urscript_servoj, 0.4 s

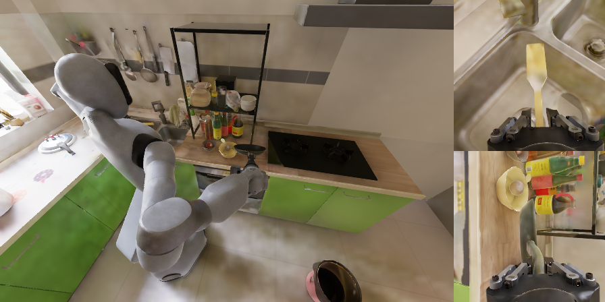R joints 5 -38 -58 118 -10 32 -2, 363 -449 236, 82 35 -45, 40 20 89, 16. L joints 80 16 4 -61 -77 -4 52, 360 692 44, 39 -22 -89, -49 -87 0, 24. Camera -219 -652 861, 61 38 -69, 52 -85 0
servoj([0.0817, -0.6614, -1.0088, 2.0524, -0.1728, 0.5528, -0.0416]) # right
rq_move(209) # right
servoj([1.3974, 0.2857, 0.0785, -1.0727, -1.3451, -0.0675, 0.8990]) # left
rq_move(187) # left

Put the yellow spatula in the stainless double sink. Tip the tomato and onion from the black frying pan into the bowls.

servoj([0.0833, -0.6368, -1.1113, 2.0111, -0.2522, 0.5326, 0.1237]) # right
rq_move(255) # right
servoj([1.4494, 0.2276, 0.0003, -1.0469, -1.2972, -0.0568, 0.8817]) # left
rq_move(255) # left
